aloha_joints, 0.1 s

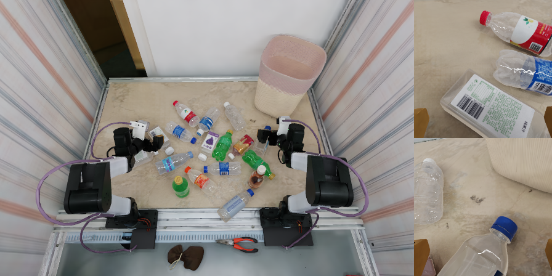R joints -5 85 24 28 -18 2, 367 -285 85, 83 23 -51, 15 -97 -20, 93. L joints 3 82 22 27 24 6, 352 257 88, 79 -36 -49, -35 -93 11, 93. Camera -166 0 962, 49 0 -87, -1 -100 -1
[0.058, 1.429, 0.381, 0.479, 0.417, 0.099, 1.00, -0.080, 1.477, 0.420, 0.487, -0.312, 0.037, 1.00]

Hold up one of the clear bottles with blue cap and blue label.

[0.083, 1.250, 0.481, 0.010, 0.528, 0.283, 1.00, 0.052, 1.402, 0.623, 0.041, -0.122, 0.145, 1.00]
